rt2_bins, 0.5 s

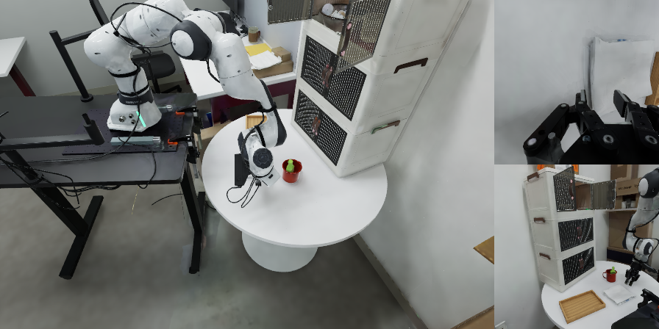R 483 -160 52, 1 51 -86, 5 86 51, 45. Camera 395 -976 985, 3 69 -73, 100 -6 -1

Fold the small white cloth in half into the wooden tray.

0 126 133 120 129 128 126 124
